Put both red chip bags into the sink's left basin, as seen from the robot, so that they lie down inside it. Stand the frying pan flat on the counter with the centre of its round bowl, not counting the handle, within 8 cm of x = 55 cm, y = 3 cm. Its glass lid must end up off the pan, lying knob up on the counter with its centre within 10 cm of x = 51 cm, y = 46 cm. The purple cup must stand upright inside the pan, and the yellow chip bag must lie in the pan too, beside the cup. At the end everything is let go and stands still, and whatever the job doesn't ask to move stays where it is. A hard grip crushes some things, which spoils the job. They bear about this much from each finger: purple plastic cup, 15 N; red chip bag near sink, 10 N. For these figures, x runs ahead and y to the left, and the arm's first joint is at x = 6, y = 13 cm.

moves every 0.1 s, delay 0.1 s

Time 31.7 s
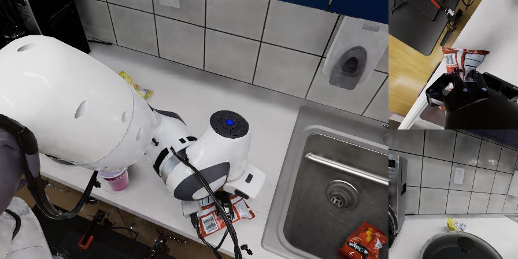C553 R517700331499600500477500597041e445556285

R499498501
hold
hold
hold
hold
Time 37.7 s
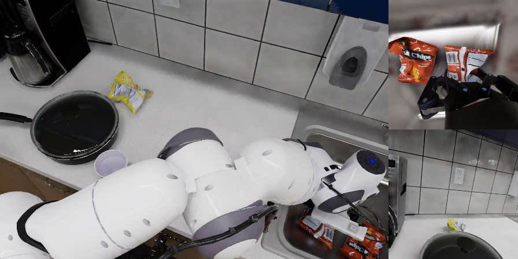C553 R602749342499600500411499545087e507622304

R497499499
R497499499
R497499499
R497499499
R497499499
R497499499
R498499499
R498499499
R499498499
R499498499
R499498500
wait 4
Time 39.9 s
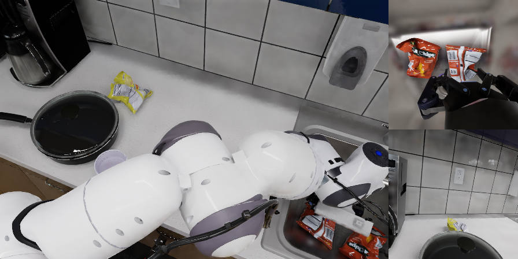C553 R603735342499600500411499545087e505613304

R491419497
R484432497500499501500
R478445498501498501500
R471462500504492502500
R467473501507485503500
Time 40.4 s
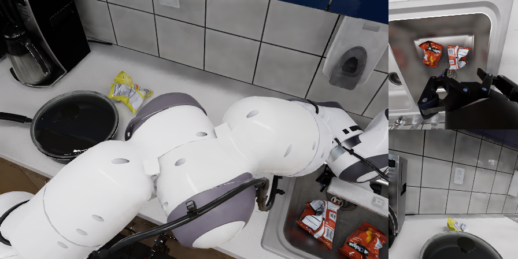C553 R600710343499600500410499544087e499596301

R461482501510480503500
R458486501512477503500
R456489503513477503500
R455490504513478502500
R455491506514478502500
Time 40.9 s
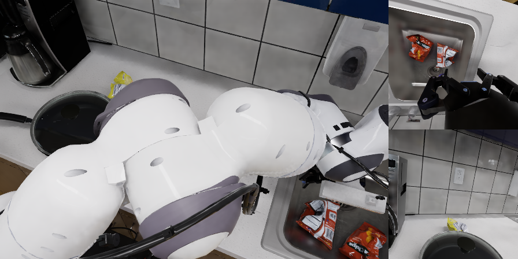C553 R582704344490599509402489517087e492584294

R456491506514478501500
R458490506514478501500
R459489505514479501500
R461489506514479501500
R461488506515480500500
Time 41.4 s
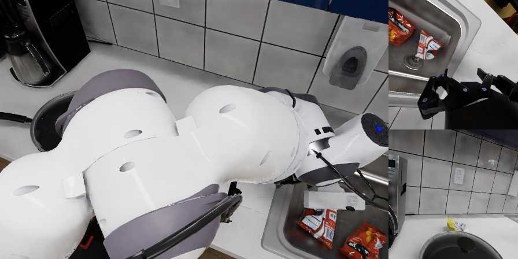C553 R563702347480596518402483487087e486576288

R462488506515480500500
R462488506515480501500
R463487506514480501500
R463486507514479501500
R463485507514479501500
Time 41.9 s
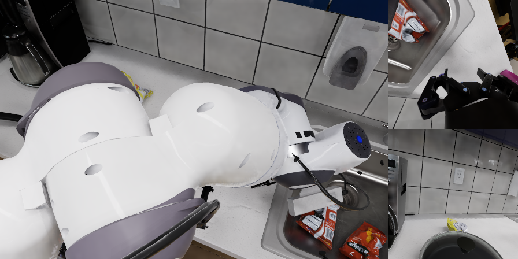C553 R547700349471593524409482462087e480571285

R464485508515479501500
R464484508515480502500
R465484508515480502500
R466484509515480501500
R466484510515480501500
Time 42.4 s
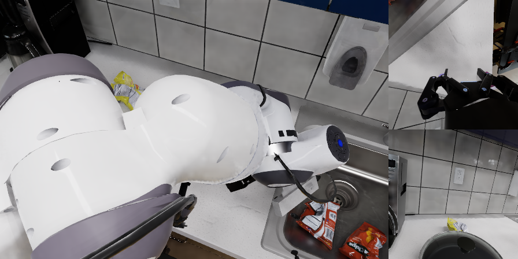C553 R527698351458587526427485434087e475567283

R466486510515480501500
R467487511516480501500
R468489511516480502500
R469490511516480502500
R469491512514483504500
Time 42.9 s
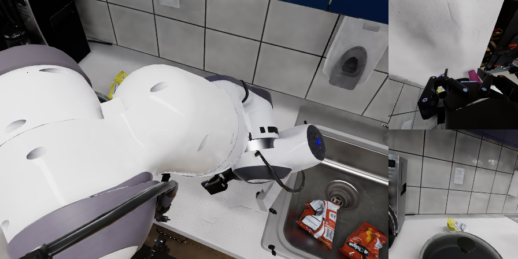C553 R511697352447582524446490416087e471565284

R469493513513486506500
R469495513511488508500
R469497514511489509500
R469500516510490510500
R469503519511490511500
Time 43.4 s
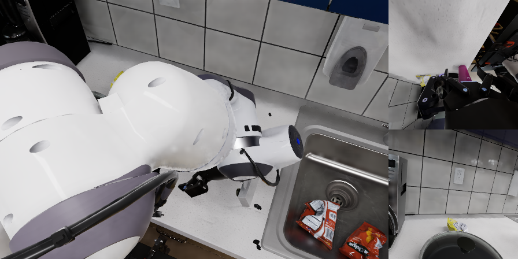C553 R491698352434573517467491406087e472565285

R469506521511490512500
R470508521510490512500
R470510521510490512500
R473510520510490511500
R484508519509492508500e532524498
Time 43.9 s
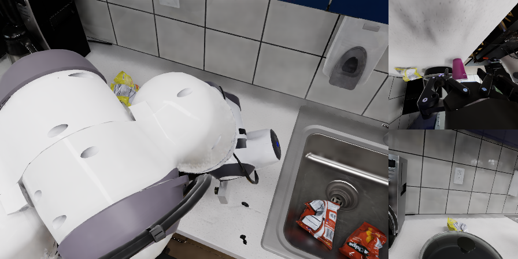C553 R474702353421561510482492402087e478569286

R489507518508493507500e531524496
R493505518508495507500
R496504518508496506500
R499503518508497506500
R504501518507498505500
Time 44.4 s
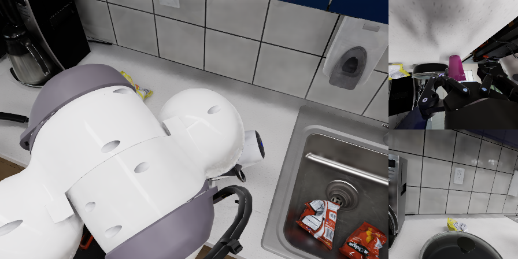C553 R465705354416555504491493401087e484574286

R506501519507499504500
R508500519507499503500e520518494
R507501519507499503500e520518493
R507500520507499503500
R508501520507500503500
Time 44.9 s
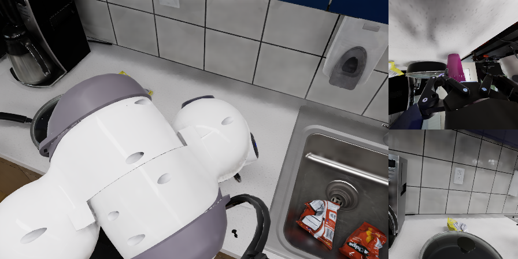C553 R460706354414551500497494400087e488577286

R510501520506501503500
R513500520506502502500
R515499520505503501500
R517498519505503501500
R517498519505503500500e511511494
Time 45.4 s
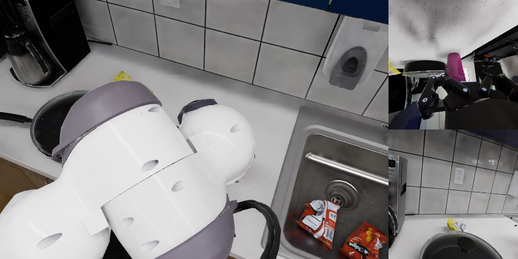C553 R458706354413549499498495400087e490579285

R517498519505503500500
R517498519505503500500
R515499517504503501500
R511501512503502501500
R505501506
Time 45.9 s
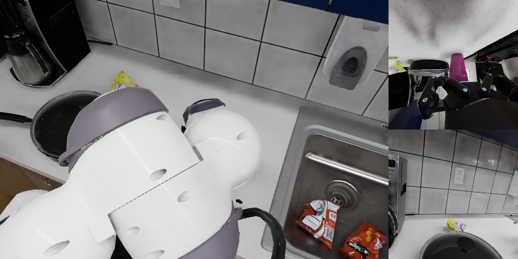C553 R463706358413549503496500400087e492581284

R500500502
hold
R498499498
R499499498
R500499497
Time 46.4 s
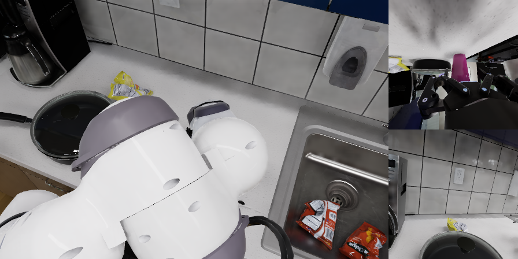C553 R463706359412548504496501400087e493583283

R500499497
R500499497
R500499497
R500499497
R500500497
R491500497
R481500497
R470500498
R464500501
R472501503e495494496
R475501504500503498500e497496495
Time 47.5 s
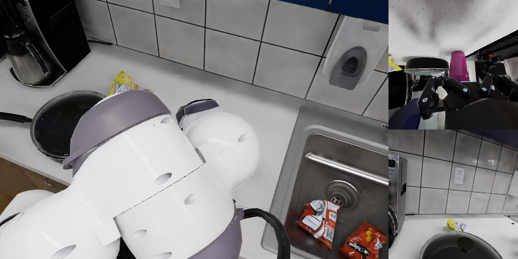C553 R455706358412548501499499400087e492581284

R478501505501504499500
R479501505501504499500
R481501505501504499500
R483501506501504500500
R486500507502504500500
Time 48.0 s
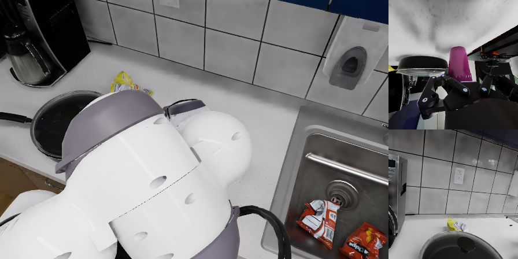C553 R447706357412548500499499400087e491580283

R489500507502503499500
R491500508502503499500
R491500508502503499500e501501496
R491500507501504499500e502501495
R492500507501504500500
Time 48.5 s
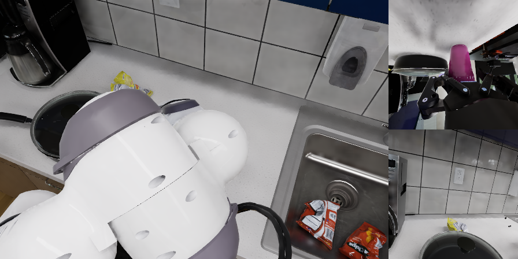C553 R443706358413549500499499400087e491580283

R495500507501503500500
R497500508502503500500
R499500508502503500494
R499500508502503500494
R499501508502503500500
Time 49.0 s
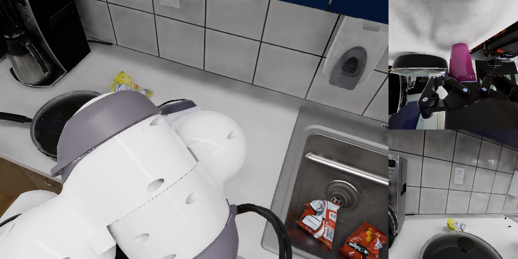C553 R441706357413549500499498400081e491580282

R499501508502503500500
R499500508502503500500
R498499507
R498499505
R499500503
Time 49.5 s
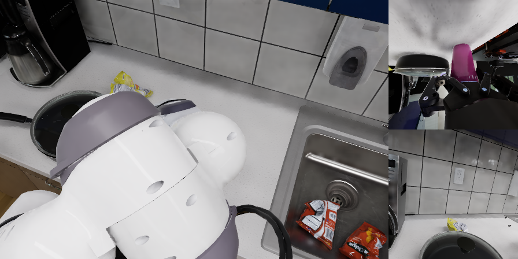C553 R441706359413550503496499400081e491580282

hold
hold
hold
hold
hold
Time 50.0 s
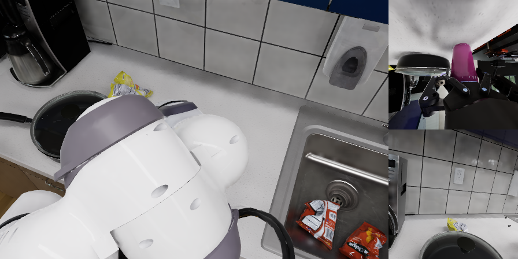C553 R441706360413549504495500400081e491580281

hold
R501494500
R501487500
R501480500
R502476498
R506469497
R509463498498498499500
R509471496497498498500
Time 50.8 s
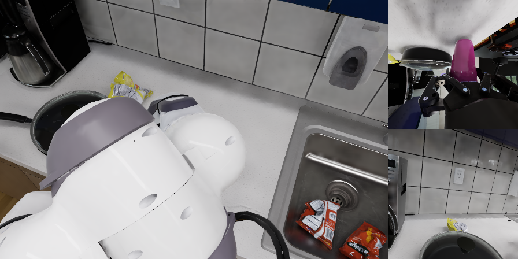C553 R441699362412547507494503400081e489578279

R507482495497498498500
R504491494496498498500e487489502
R502495494496498499500
R501496495496498499500
R502496495497498499500
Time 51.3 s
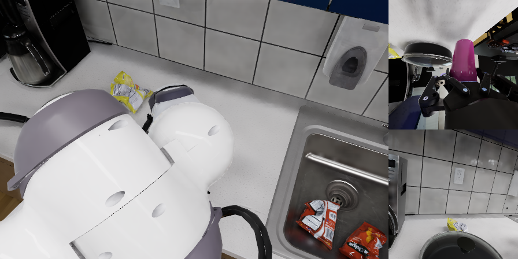C553 R443694362412548506495503400081e485574278

R503497496497498499500
R503498497
R503499498
R501501498
R500501499
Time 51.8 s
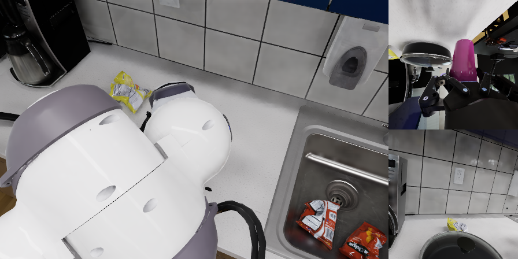C553 R443692362412548504496500400081e484573278

R500502499
hold
hold
hold
hold
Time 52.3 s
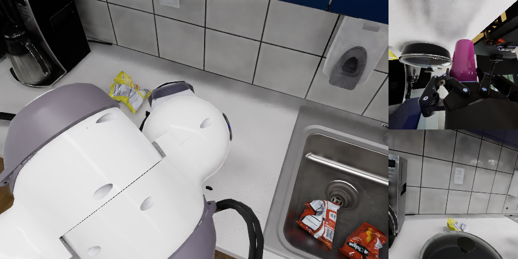C553 R443693361413549503496500400081e484573279

R508500510500503500500
R517500519500505500500
R527501529501507500500
R532501536501508501500
R533501539501509502500
R533501540501509503500
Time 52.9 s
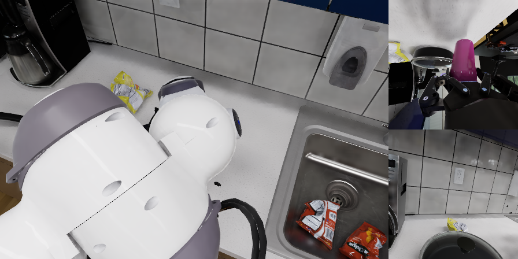C553 R451692367414551508491500400081e485574280

R533502540501510503500
R533502540501510503500
R533503540501510503500
R534504541500509503500e526530506
R534505541500509503500e525530507
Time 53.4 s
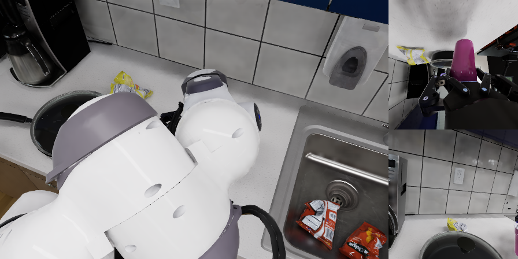C553 R466692381416551518479500402081e491581282

R534505541500510503500
R534506541501510503500
R534507540500510502500
R535508540500510502500
R535509540500510502500
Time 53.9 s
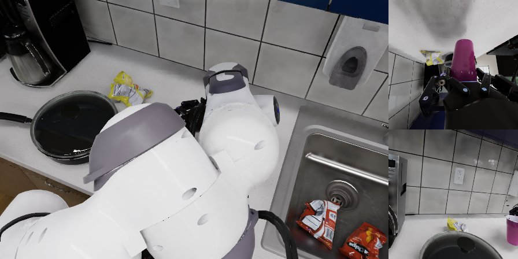C553 R478691392417550526470500405081e497587285

R535509541500510502500
R535510541500510502500
R535510541500510502500
R536511541500511502500
R536511541500511502500
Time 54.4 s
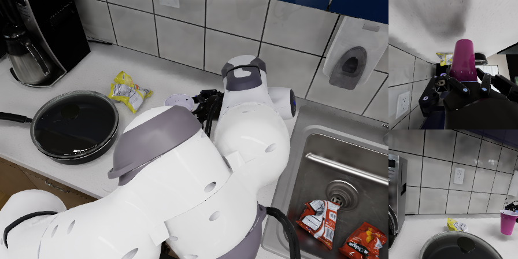C553 R491690405420550535460501408081e500594289

R537512540500511502500
R537512540500511502500e513535517
R537513541499511502500e512535518
R536517540499511502500
R534520537499510502500
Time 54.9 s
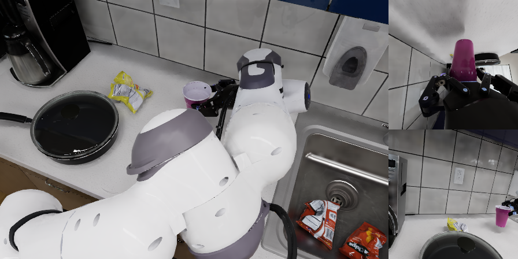C553 R505689419425550544450501414081e504602295

R526521529499508502500
R518529521499506502500
R511533514499504501500
R508536509499503501500
R505535506499503501500
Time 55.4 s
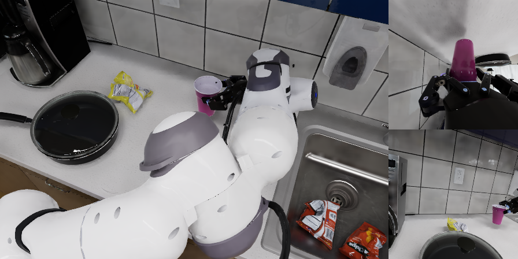C553 R512693426427549548446501416081e505609300

R504532504
R503529503
R503525502
R502524502
R502525502
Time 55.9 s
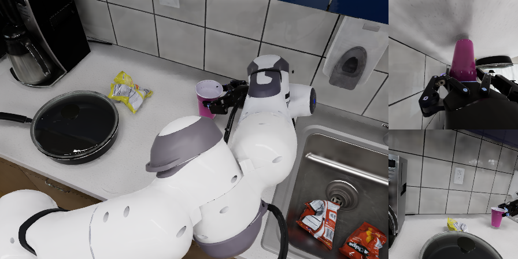C553 R513698427427548548445500417081e506613301

R501526502
R501526501
R501524501
R501522501
R501520501500501499506
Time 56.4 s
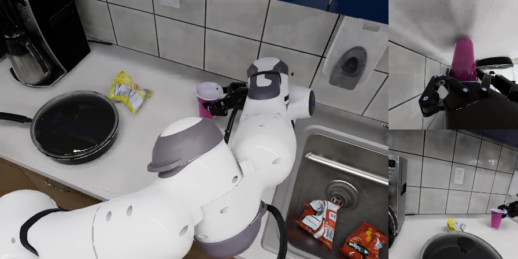C553 R513700427427548548444499417081e506615302

R501519501500501499506
R501518501
R500516501
R500511501
R500505500
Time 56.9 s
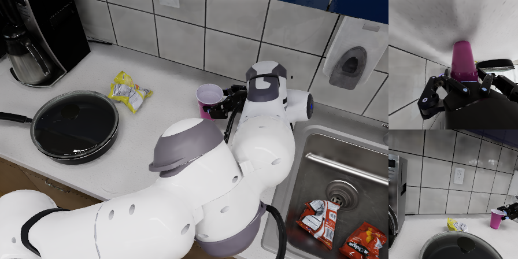C553 R513705427428549549444500417087e507616302

hold
R501498500
R500497499
R499498499
R499498499
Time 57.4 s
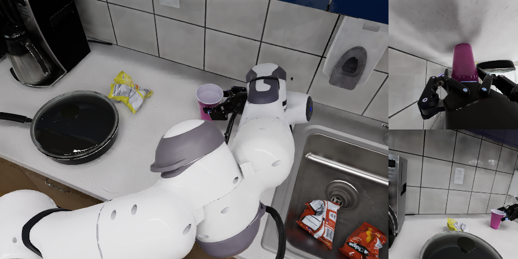C553 R513705427428549549443500418087e507617303

R498498499
R499498499
R499498499
R499498499
R499498499
R499498499
R499499498
R499499498
R499500498
R498500498
R498500498
R499500498
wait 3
R508500493
R515500487
R526498479
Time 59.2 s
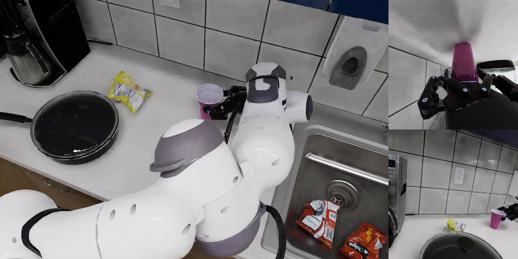C553 R513705427428549549444500417087e507617302

R533497475
R535491472499500499500
R534487471499499497500
R524479470496499492500
R516472469494499489500
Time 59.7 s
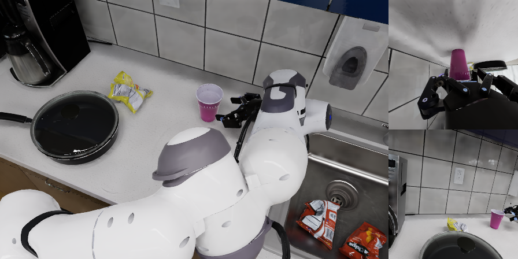C553 R525702415429551549443499418087e507612296

R506468466491498486500
R499467463489499484500
R492470460488499483500
R488475459488499481500
R480481457487498480500
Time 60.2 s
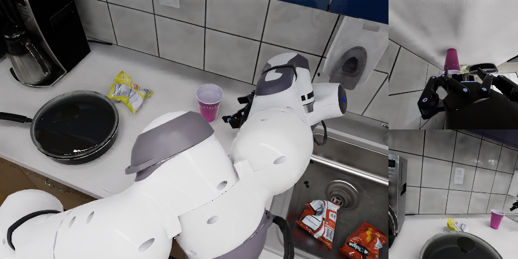C553 R527690403438567541445500416087e500595291

R475486457487496478500
R470490458488496478500e447439488
R468492459489495478500e442442490
R477494471492497484500
R480495473493497485500
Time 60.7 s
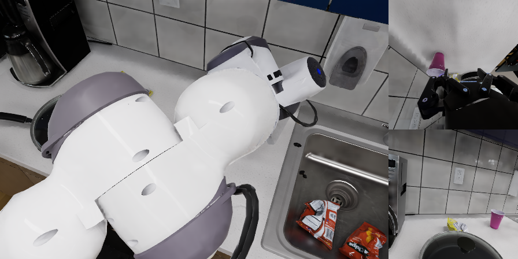C553 R518687390451583527451499413087e486576287

R483495478494498485500
R484494482495498486500
R489493488497498488500
R491492492497498489500
R493491495498498491500
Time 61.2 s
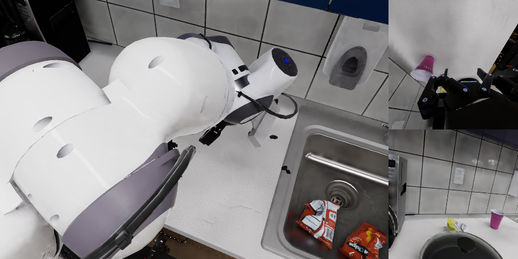C553 R510687381462591517454497411087e473566287

R494491498499498492500
R495491500500498492500
R496491502501499493500
R496491503501499493500
R496491504501498494500
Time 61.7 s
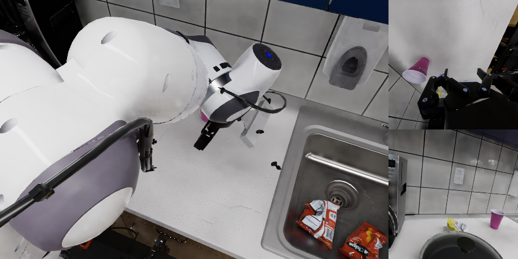C553 R507687375469594511456496410087e464562288

R496490506502498494500
R497490510503499495500
R499490512504499496500
R500490514504499498500
R501490516505499499500
